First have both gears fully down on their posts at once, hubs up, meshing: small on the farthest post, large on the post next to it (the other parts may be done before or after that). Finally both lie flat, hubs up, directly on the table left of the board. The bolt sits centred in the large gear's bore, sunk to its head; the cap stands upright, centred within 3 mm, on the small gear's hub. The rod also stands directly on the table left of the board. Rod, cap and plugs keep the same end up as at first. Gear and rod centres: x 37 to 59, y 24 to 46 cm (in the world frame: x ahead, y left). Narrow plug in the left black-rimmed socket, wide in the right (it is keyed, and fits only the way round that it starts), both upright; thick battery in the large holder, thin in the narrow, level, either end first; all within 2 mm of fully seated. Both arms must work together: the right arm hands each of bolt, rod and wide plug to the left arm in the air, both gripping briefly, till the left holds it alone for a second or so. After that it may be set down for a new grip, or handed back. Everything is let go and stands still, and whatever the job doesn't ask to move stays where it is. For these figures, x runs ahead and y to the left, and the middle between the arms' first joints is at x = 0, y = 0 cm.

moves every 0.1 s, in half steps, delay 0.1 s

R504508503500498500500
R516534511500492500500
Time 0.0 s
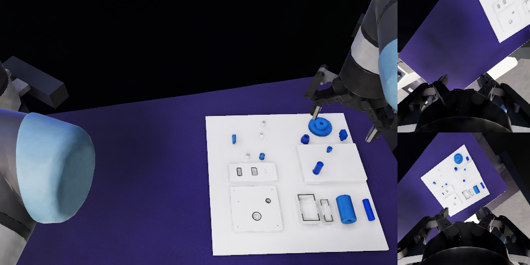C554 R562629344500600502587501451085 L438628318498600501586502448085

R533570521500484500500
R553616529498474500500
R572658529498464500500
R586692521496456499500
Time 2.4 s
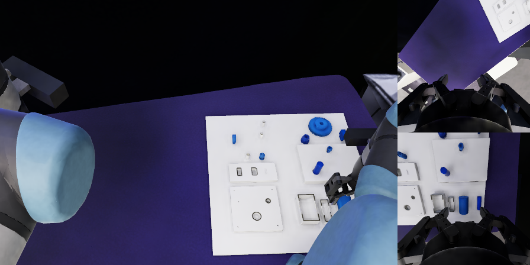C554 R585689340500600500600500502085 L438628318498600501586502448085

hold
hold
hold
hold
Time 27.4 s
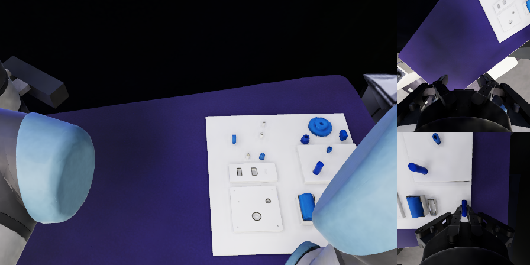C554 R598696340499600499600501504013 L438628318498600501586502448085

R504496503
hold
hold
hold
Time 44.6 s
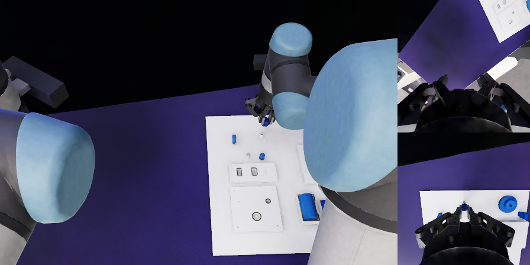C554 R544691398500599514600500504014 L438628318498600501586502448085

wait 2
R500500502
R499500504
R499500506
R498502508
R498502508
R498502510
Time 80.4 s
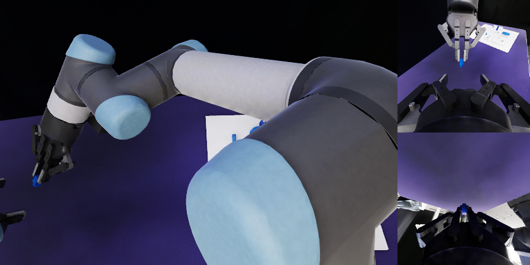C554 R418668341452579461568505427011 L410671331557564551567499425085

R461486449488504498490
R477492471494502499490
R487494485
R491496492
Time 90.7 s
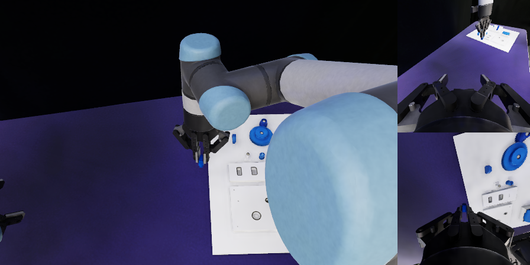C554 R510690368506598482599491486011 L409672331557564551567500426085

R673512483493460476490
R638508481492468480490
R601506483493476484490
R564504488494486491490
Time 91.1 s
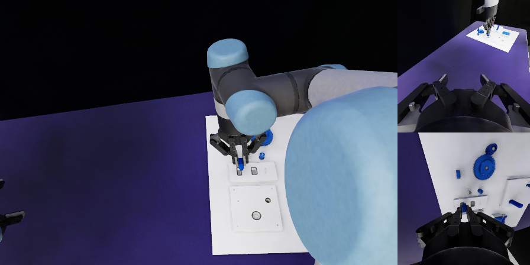C554 R528691367517597482598483501011 L409672331557564551567500426085

R536502491497492495490
R520502494
R511500494
R505500495
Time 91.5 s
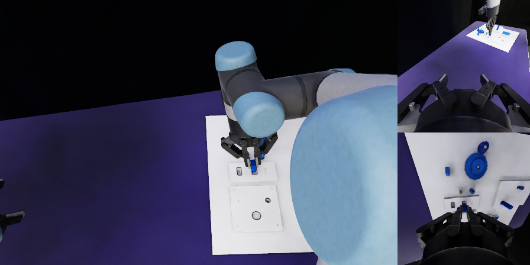C554 R533692366521596481598480506011 L409672331557564551567500426085

R503500496
hold
hold
hold
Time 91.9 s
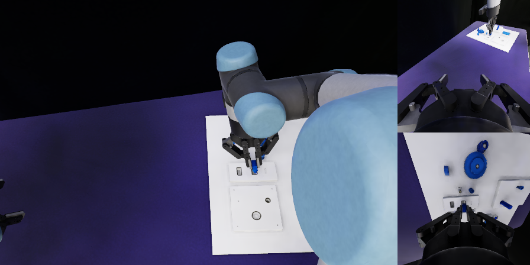C554 R534692366521596481598480506011 L409672331557564551567500426085

hold
hold
hold
hold
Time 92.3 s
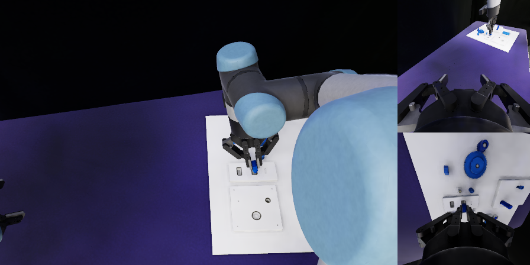C554 R534692365521596481598480506011 L409672331557564551567500426085

hold
hold
hold
R500504502
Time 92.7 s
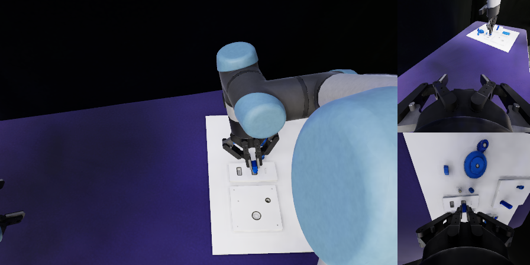C554 R534692365521596481598480506011 L409672331557564551567500426085

R500508502
R500510502
R500510502
R500510500
R500510500
R498508500
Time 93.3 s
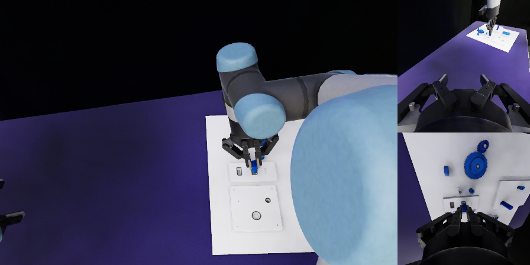C554 R534692366521596481598480506011 L409672331557564551567500426085

R498508502
R498508502
R497508504
R495506503
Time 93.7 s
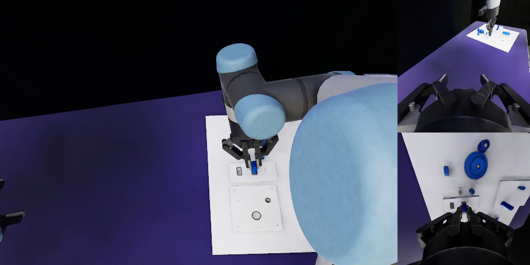C554 R534693366521596481598480506011 L409672331557564551567500426085

R495504505
R495502507
R495502507
R496502507
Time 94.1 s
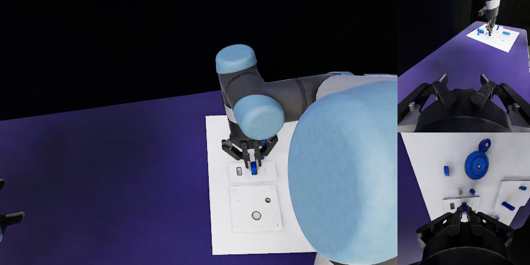C554 R534694366521596481598480506011 L409672331557564551567500426085

R497502505
R499502504505498505490
R502502500512498513490
R502502498515498517490
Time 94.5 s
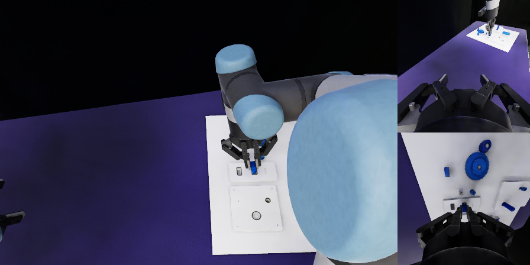C554 R534694366521596481598480506011 L409672331557564551567500426085

R502502498513500515490
R504500499515500515490
R504500499515500515490
R504500499515500515490
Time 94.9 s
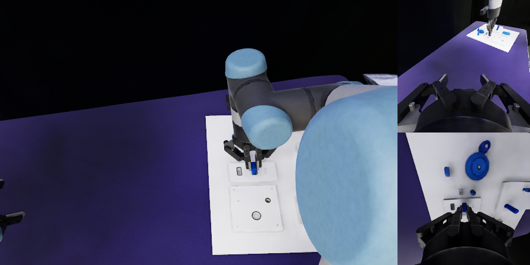C554 R534694366515598487599486506011 L409672331557564551567500426085

R505500497515500515490
R504500499514500513490
R505500497513500515490
R503500496513500515490
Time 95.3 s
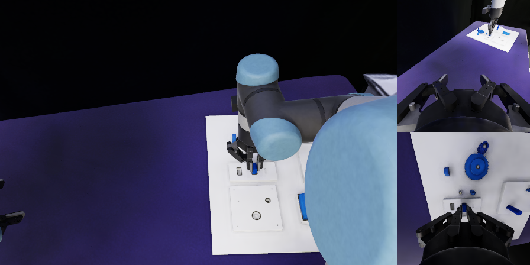C554 R535695365509599492600492505011 L409672331557564551567500426085

R503500496515500515490
R503500496513500515490
R502502498512500513490
R502504500507500507490
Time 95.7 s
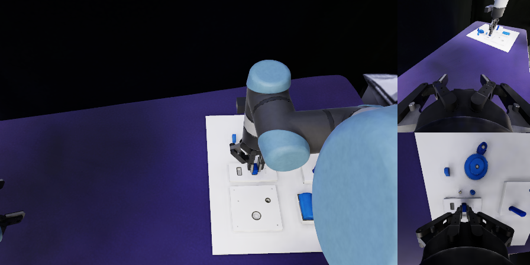C554 R535695365503600498600497504011 L409672331557564551567500426085

R502504500505500505490
R500504500
hold
hold
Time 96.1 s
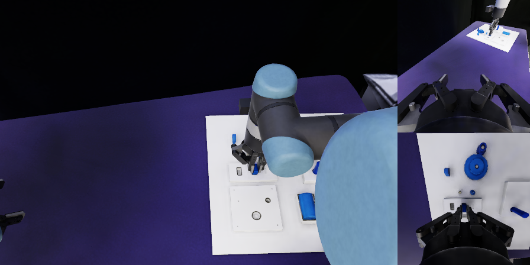C554 R535695365500600500600500504011 L409672331557564551567500426085

R500500500
hold
hold
hold
R500500500500500500514
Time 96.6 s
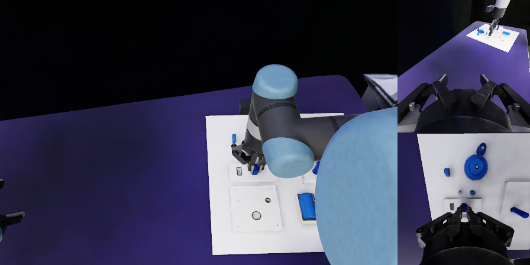C554 R535695365500600501600500504011 L409672331557564551567500426085

R500500500500500500510
R500500500500500500510
R500500500500500500510
R500500500500500500508
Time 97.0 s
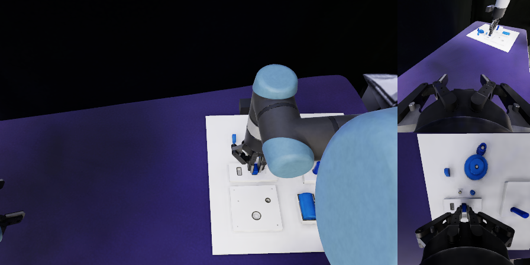C554 R535695365500600501600500504018 L409672331557564551567500426085

hold
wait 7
R500488500
R500476500
R500472500500500500510
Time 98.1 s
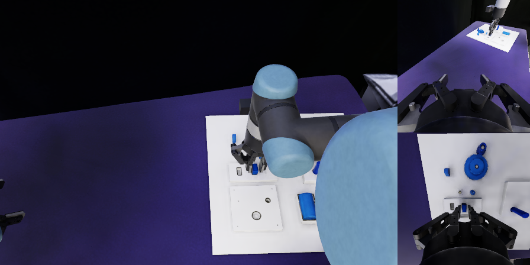C554 R535695365500600501600500504021 L409672331557564551567500426085

R500470502500500500510
R499476504500500500510
R499482504502500500510
R499488504502500500505
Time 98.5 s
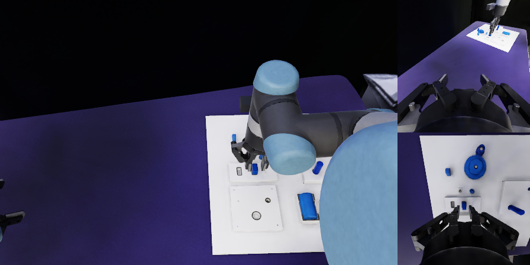C554 R535693364500600500600500504029 L409672331557564551567500426085

R499492504
R499494504
R499494504
R499496504
R499496504
hold
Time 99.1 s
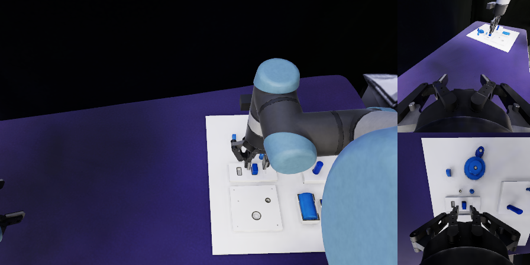C554 R535692365500600501600500504031 L409672331557564551567500426085

hold
R495498515
R479496553
R458494598
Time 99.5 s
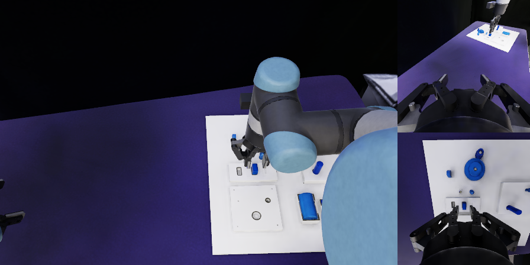C554 R535691366500600501600500504031 L409672331557564551567500426085

R437496634496502499500
R426500648
R431504629
R449506592
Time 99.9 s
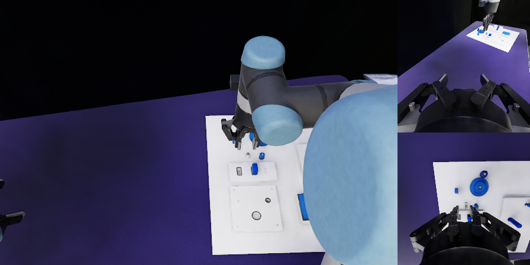C554 R529690380500600501600500504031 L409672331557564551567500426085

R467508555
R482508527
R492508511
R495508503
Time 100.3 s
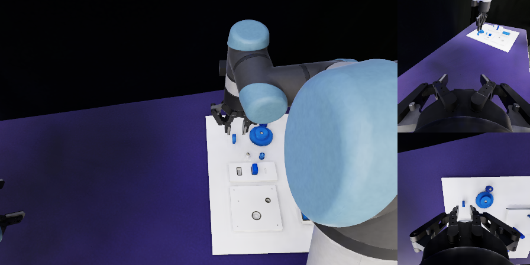C554 R524690389500600501600500503031 L409672331557564551567500426085

R498508500
R498506498
R501504496
R501502496
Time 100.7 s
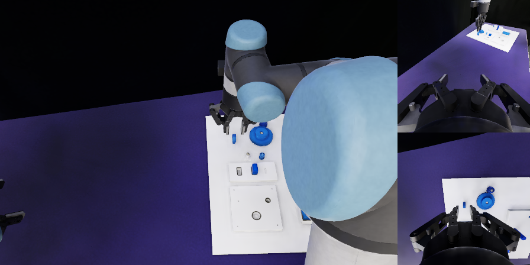C554 R523690389500600500600500503031 L409672331557564551567500426085

hold
hold
hold
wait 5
R500504502500500500490
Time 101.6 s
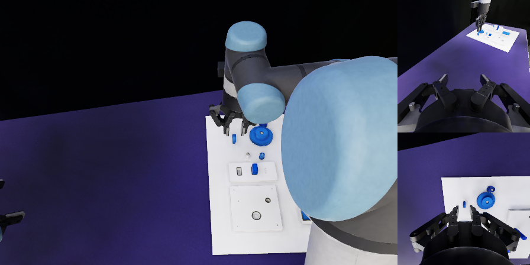C554 R523691389500600500600500503031 L409672331557564551567500426085

R500512500500502500490
R500518500500502500490
R500524500
R500524498
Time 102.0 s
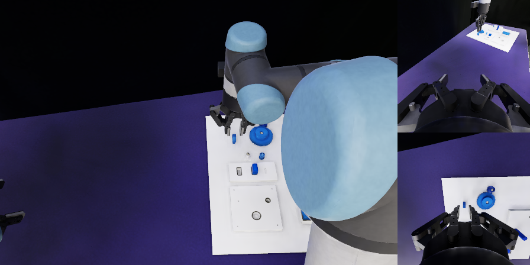C554 R523691389500600500600500503023 L409672331557564551567500426085

R500526498
R500526498
R500524498
R500522498
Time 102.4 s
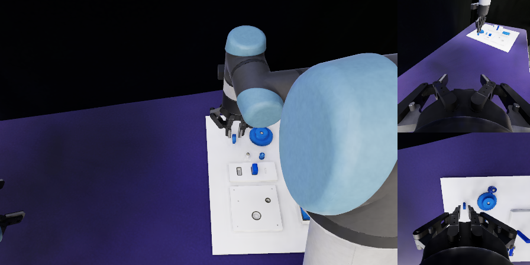C554 R523693389500600500600500503021 L409672331557564551567500426085

R500520498
R500518500
R500516500
R500514500
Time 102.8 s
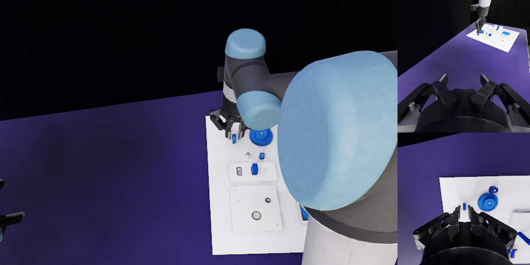C554 R523695389500600500600500503021 L409672331557564551567500426085

R500512498
R500512498498502500491
R500510498498502500491
R500508498500502500486
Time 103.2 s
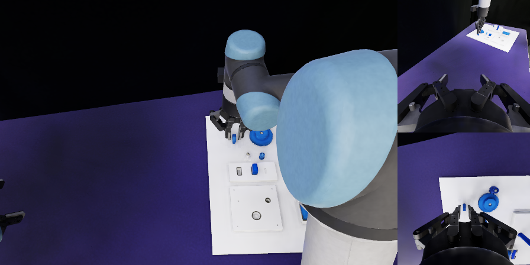C554 R523696389500600500600500502021 L409672331557564551567500426085

R500506498500500500486
R500502500500500500485
R500498500500500500490
R500496500500500500492
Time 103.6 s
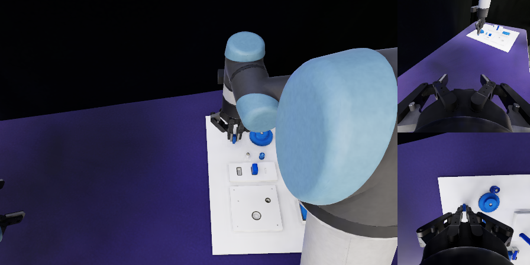C554 R523697389500600500600500502009 L409672331557564551567500426085

R500494500500500500492
R500490500500500500492
R500484500
R500480500
R500476502
R499476504
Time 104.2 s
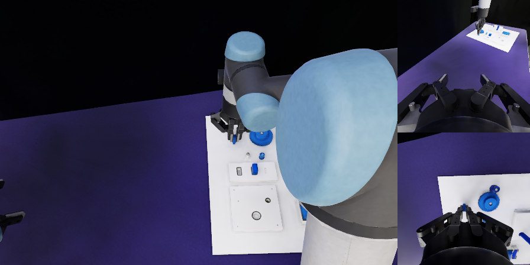C554 R523697388500600499600500502009 L409672331557564551567500426085

R499478504
R499482506
R499484506
R499486506
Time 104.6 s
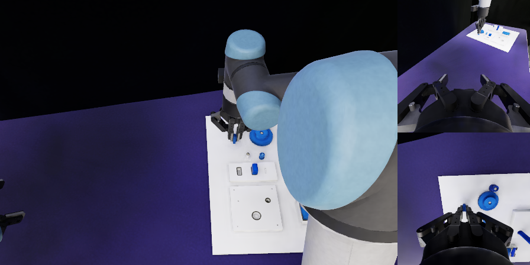C554 R524695388500600499600500502009 L409672331557564551567500426085

R499486506
R499488506
R499490504
R499494504
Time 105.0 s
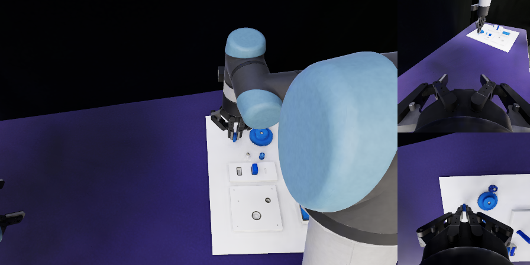C554 R523694389500600500600500502009 L409672331557564551567500426085

hold
hold
hold
hold
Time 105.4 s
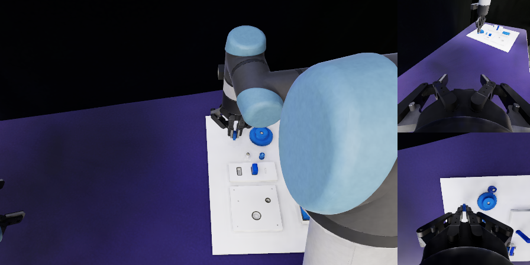C554 R523693389500600500600500502009 L409672331557564551567500426085

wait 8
R501502484496500497491
R500502449486500489491
R501498402474498476491
R505490362466498467491
R511482345463496460491
R513480362469496463491
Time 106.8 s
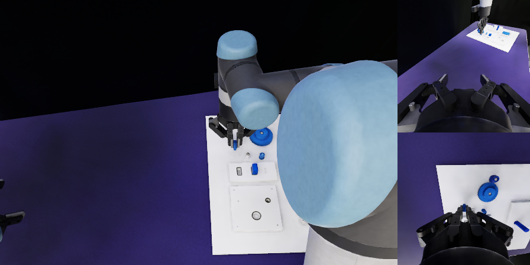C554 R523694380508599491600492503009 L409672331557564551567500426085

R512482400479496473491
R508486438487498483491
R505490466494498491491
R504492482
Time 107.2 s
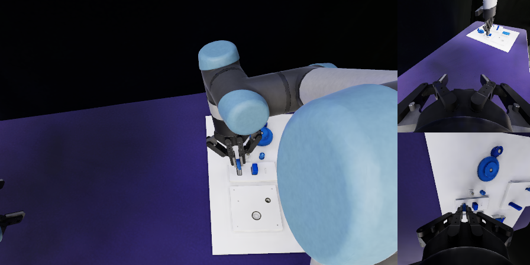C554 R525692367520596481598480506009 L409672331557564551567500426085

R502494490
R501496494
R501496496
hold
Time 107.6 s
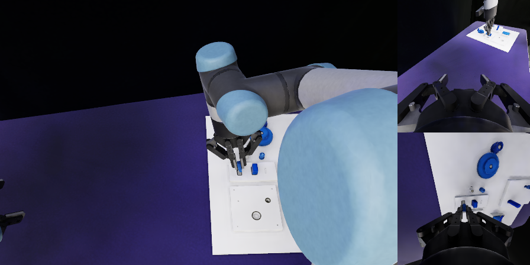C554 R525692365522595480598479506009 L409672331557564551567500426085

hold
hold
hold
hold
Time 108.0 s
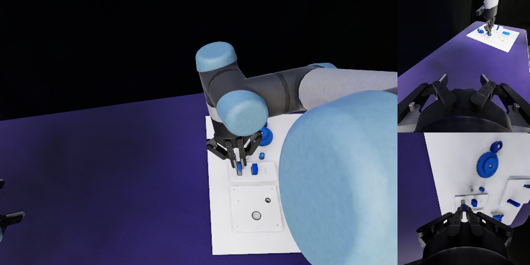C554 R525691365522595480598479506009 L409672331557564551567500426085

hold
hold
hold
hold
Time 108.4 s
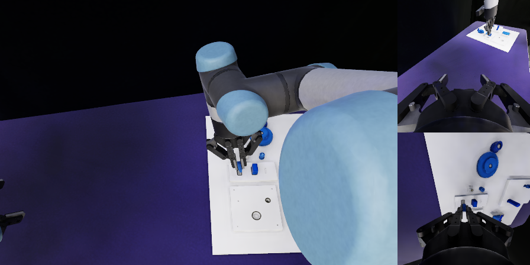C554 R525691365522595480598479506009 L409672331557564551567500426085

hold
hold
R500508502
R500514500
R500520500
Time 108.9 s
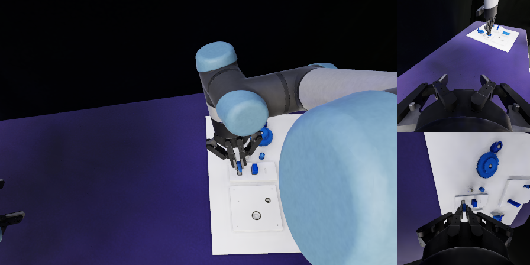C554 R525691365522596480598479506009 L409672331557564551567500426085

R500518500
R500516498
R500512498
R500510498
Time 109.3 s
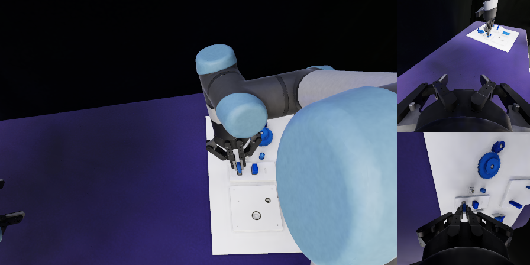C554 R525693365522596481598479506009 L409672331557564551567500426085

R500510498
R498508500
R498508500
R498506502
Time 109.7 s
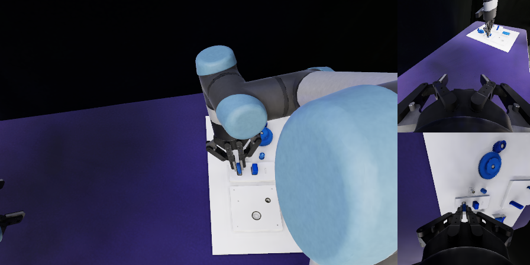C554 R525694365522596481598479506009 L409672331557564551567500426085

R498506502
R497504504
R495504505
R495504505
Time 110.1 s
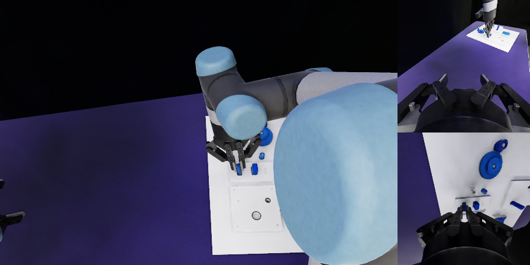C554 R525695365522596480598479506009 L409672331557564551567500426085

R495504505
R497504505
R497502504
R500502502505500507491
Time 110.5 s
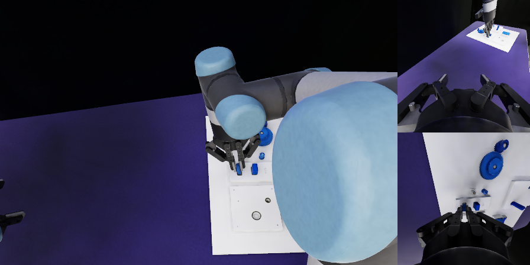C554 R525695366522596480598479506009 L409672331557564551567500426085

R502502500511500515491
R502502498515500519491
R502502498518500520491
R503502496518500520491
R503502496518500520491
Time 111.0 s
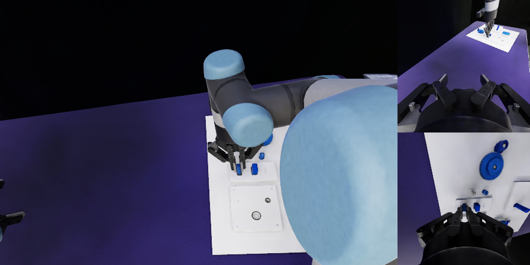C554 R525696365516598485599485505009 L409672331557564551567500426085

R503502496517500518491
R503500496513500515491
R503500496513500515491
R503502496513500515491
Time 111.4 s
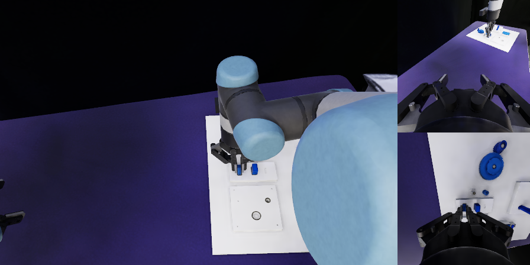C554 R525696365509599492600492505009 L409672331557564551567500426085

R503502496515500515491
R503502496513500515491
R502502498510500510491
R502504498507500507491
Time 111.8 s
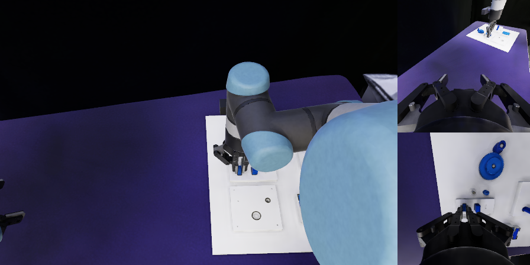C554 R525696365502600498600498504009 L409672331557564551567500426085

R502504498
R502504498
hold
hold
